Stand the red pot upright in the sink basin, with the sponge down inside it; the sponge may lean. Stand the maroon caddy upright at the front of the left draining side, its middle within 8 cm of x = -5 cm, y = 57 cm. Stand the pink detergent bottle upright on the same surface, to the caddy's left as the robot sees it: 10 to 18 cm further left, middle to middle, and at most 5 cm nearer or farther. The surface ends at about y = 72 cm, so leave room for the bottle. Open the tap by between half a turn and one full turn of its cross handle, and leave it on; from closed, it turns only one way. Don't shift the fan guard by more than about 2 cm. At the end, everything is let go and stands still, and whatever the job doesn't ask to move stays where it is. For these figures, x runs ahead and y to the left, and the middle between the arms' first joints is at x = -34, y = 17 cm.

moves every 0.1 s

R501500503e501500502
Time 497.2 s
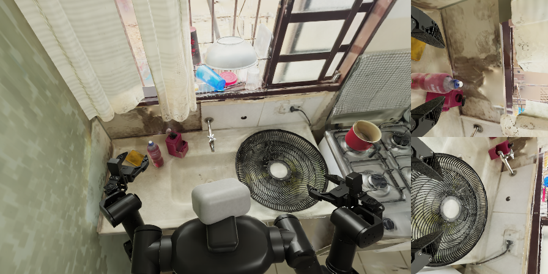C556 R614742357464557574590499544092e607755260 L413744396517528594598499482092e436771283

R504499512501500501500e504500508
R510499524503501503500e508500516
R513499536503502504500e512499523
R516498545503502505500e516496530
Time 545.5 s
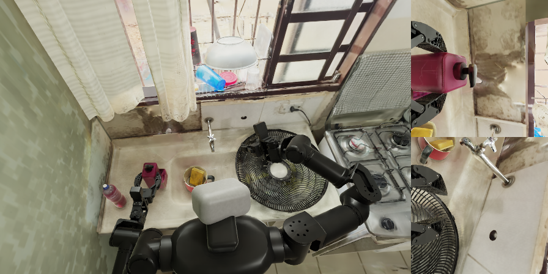C556 R547758414468572562589500546041e630704321 L424771382504521598600500496069e417749232

L487501472500494500490
L484504465499493500490
L483504464499494500490
L483505464499495500490
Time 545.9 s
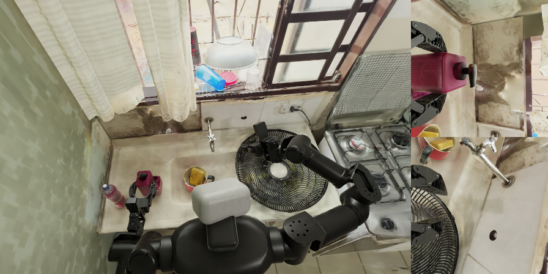C556 R547758414468572562589500546041e630704321 L418772370496520598600500504069e423742221

L487505471499496500490
L488508473499497500490
L487509472e503477483
L487513475e498479488
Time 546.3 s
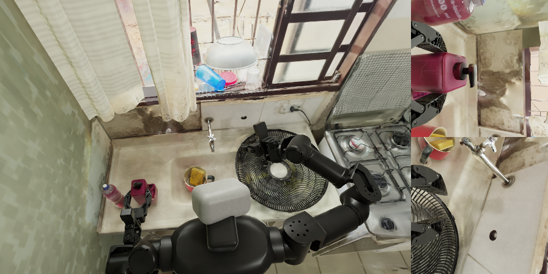C556 R547758414468572562589500546041e630704321 L413773360493520598600500507069e427735214

L491515481
L497511490
L498509495
L501505498500500499524e492495501
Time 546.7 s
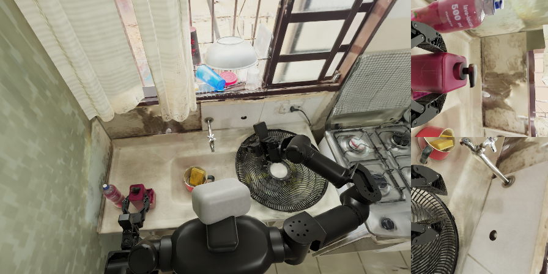C556 R547758414468572562589500546041e630704321 L410777356492521598600500508069e427731213

L501502499500499499524e490494501
L502502499499500500522
L502505498498500500511
L502495491
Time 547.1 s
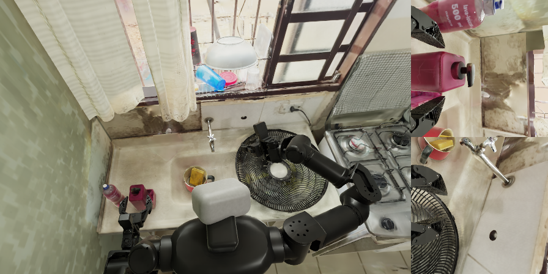C556 R547758414468572562589500546041e630704321 L411776355492521598600500508092e425729212

L502483484
L501469472
L502460465
L501466468e504441483
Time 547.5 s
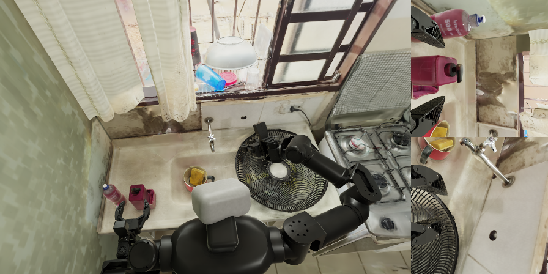C556 R547758414468572562589500546041e630704321 L412763345492520598600500508092e429715205

L500475476e496448492
L501491487
L501498495
hold
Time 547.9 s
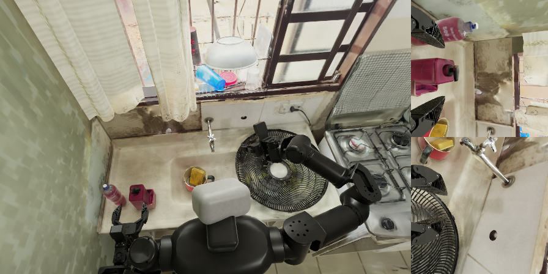C556 R547758414468572562589500546041e630704321 L412759341492521597600500508092e428703203

hold
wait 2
R496499500e499500502
R486496501498499501500e494499511
R472491500495499502500e487497522
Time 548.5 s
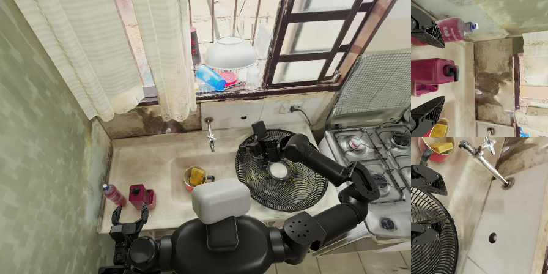C556 R544757413467573560588502547041e628703324 L412759340492521597600500508092e428703203

R461484500494498502500e480492531
R453478497493497501500e473487536
R451474494493496498500e468480538
R451471490493495496500e464473537
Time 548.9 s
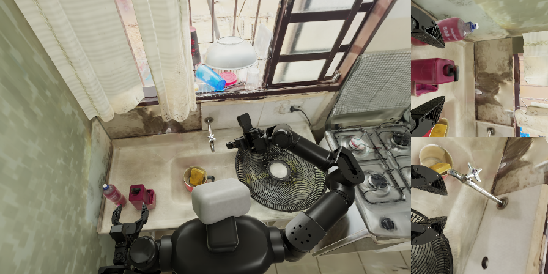C556 R526749411465579550587507550041e618698337 L412759340492521597600500508092e428703203

R455470488494495494500e462468533
R462470487496495492500e463467527
R470474487497495492500e467469520
R479479489498496493500e474474513
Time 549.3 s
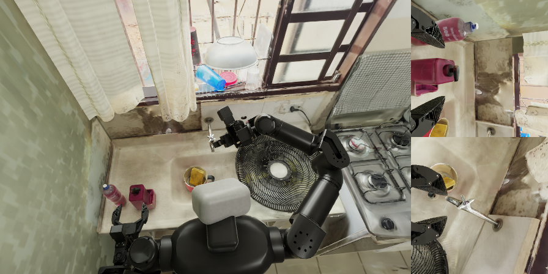C556 R512739405470586542583502555041e604686347 L412759340492521597600500508092e428703203

R488487494499498495500e484483507
R495494498e493493502
hold
hold
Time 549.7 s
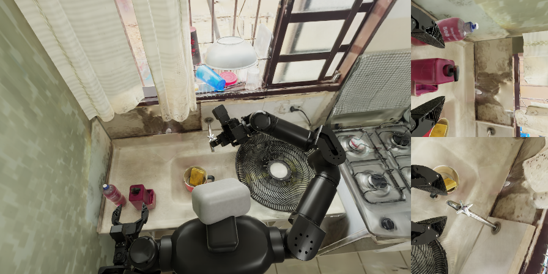C556 R510736404472587541583500556041e601683349 L412759340492521597600500508092e428703203

hold
hold
R499504502500500500460
R497508503500500500460
R496511505500500500467
